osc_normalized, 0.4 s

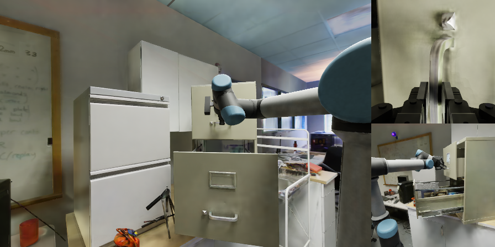R 582 -147 544, 58 -65 -50, 33 -38 87, 12. Camera -12 517 529, 81 -58 1, -58 -81 -2

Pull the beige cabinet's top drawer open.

[-0.180, 0.205, -0.002, 0.000, 0.000, 0.000, 1.00]
